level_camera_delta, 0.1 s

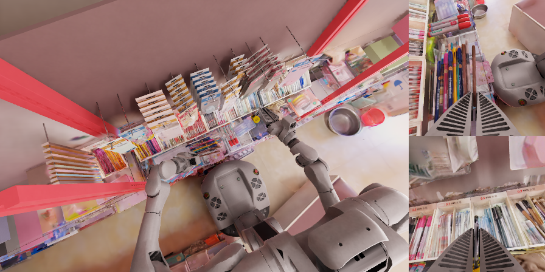R 315 941 379, -44 34 83, 90 18 41, 9. L -38 1041 128, 41 87 28, 23 19 -95, 7. Camera 1310, 0 97 24, 100 0 0

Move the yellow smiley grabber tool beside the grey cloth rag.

R500500500500500500491 L499500500500499500493
